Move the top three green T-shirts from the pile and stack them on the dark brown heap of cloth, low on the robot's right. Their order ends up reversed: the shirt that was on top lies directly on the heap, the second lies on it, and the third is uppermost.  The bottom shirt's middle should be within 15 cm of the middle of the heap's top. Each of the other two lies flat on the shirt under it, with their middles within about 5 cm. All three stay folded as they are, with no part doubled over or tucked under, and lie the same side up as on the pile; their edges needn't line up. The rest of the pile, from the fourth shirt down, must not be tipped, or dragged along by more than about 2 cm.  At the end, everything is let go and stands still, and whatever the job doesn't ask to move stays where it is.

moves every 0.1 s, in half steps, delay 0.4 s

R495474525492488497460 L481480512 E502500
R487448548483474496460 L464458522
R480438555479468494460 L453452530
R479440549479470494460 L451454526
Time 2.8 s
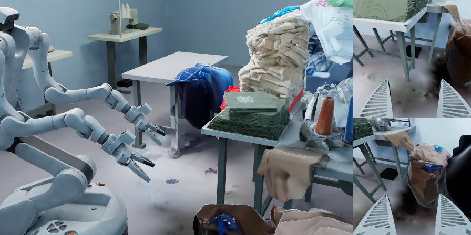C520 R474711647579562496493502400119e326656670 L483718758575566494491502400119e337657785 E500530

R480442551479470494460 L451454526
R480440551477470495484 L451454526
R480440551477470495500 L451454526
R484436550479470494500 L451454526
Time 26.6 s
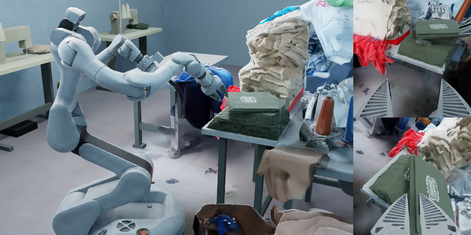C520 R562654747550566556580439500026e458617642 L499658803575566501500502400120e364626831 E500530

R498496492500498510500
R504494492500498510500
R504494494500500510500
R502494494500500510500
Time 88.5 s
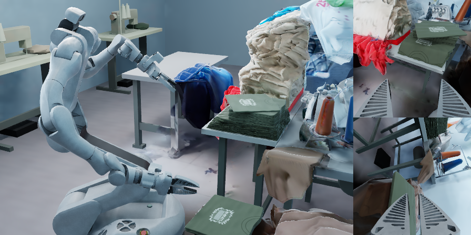C520 R523717634595529514531406483025e379636607 L499658803575566502500502400119e364626830 E500530

R507422572500486508500
R509422572502486510500
R511420572500488510500e510482490
R513416574500488508500e508498500
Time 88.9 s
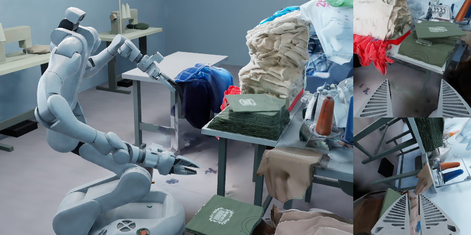C520 R524701649591535523538409486025e381625599 L499658803575566502500502400119e364626830 E500530

R499434578502488510500
R503430578502488510500
R515414574502488508500
R519408574502488506500e534532518
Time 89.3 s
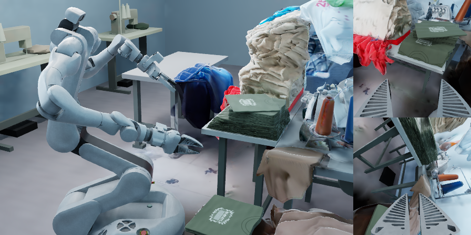C520 R527684664586539531544411489025e385618595 L499658803575566502500502400119e364626830 E500530

R521406574502488506500e540546525
R519408578504488506500
R521402578504488504500
R523398576504488504500
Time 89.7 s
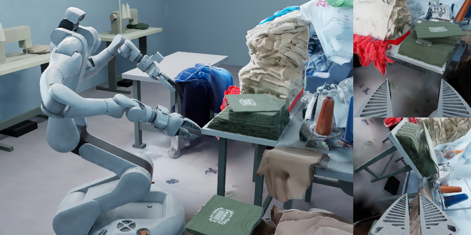C520 R527671680580546540552415493025e390619595 L499658803575566502500502400119e364626830 E500530

R523398578504488506500
R523396578504488506500
R523392578504488504500
R523394578504488504500
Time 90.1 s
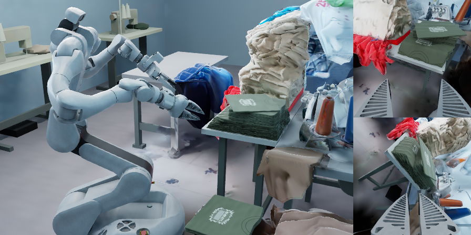C520 R529656695573550547558418497025e402626600 L499658803575566502500502400119e364626830 E500530

R521398578504488504500
R517430546504492502500
R508464516
R500496500
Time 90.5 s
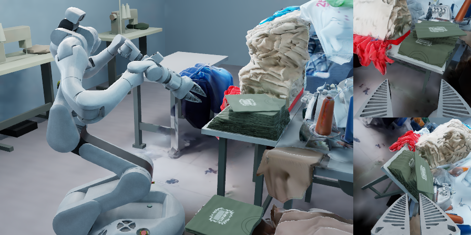C520 R532640711565553555563422502025e420628607 L499658803575566502500502400119e364626830 E500530

R498498500
hold
R510504508502502500500e504504508
R540522529506504498500e512518528
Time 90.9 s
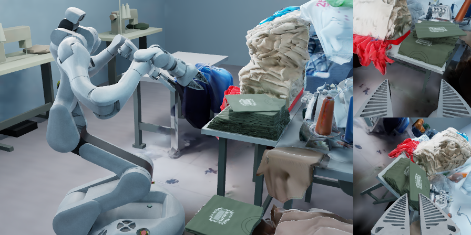C520 R534629718562553558564423503025e432626613 L498658803575566502500502400119e364626830 E500530

R573546559508506496500e523534554
R587568591508504492500e531542576
R580582621506502486500e531542590
R560590637500498484500e529536596
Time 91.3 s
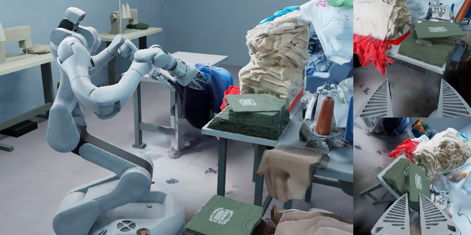C520 R536630720562553558564423502025e433627615 L498658803575566502500502400119e364626830 E500530

R534580640496492482500e525526592
R514558624494490482500e521516576
R503532582496494486500e513508548
R500506536498498494500e506502522
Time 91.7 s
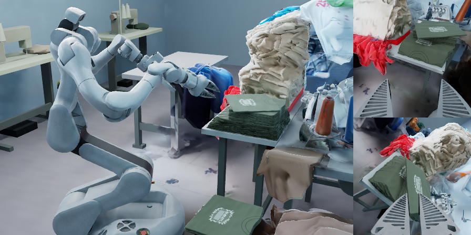C520 R551647738567546558558419498025e438634629 L499658803575566502500502400119e364626830 E500530

R502498508
hold
R504500498
R504498498
